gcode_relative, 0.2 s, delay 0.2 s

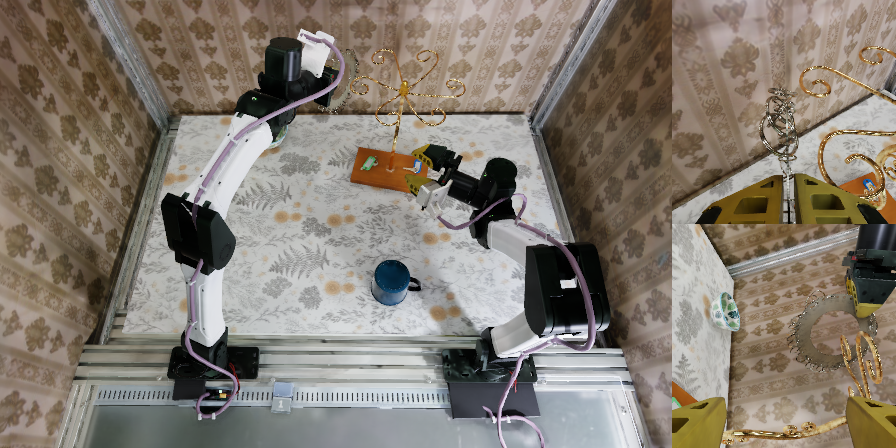R 377 -137 247, 51 86 -2, 24 -12 96, 59. L 543 42 358, 79 -52 -34, -55 -84 1, 2. Camera -178 12 966, 49 2 -87, 2 -100 -2

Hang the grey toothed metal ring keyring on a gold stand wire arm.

T1 G91 G1 X0.0 Y0.0 Z0.0 A0.0 B0.0 C0.0 S59.6
T2 G91 G1 X0.0 Y0.0 Z0.0 A0.0 B0.0 C0.0 S0.0
